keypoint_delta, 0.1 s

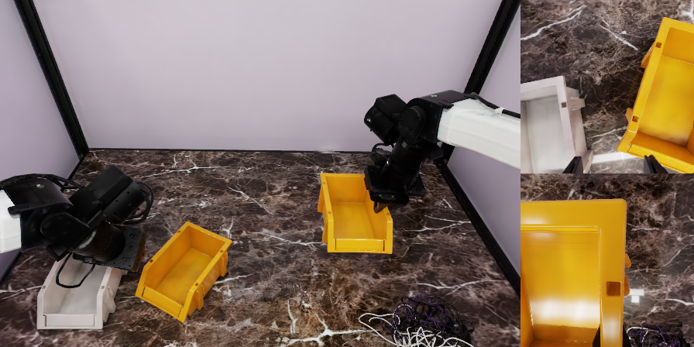R 248 506 502, -7 99 15, 100 7 -1, 9. L -242 533 406, 2 88 48, 99 6 -15, 43. Camera 671, 1 64 77, 100 -1 0

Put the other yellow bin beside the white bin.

R500500500509501500491499500 L535494493523498491511499508
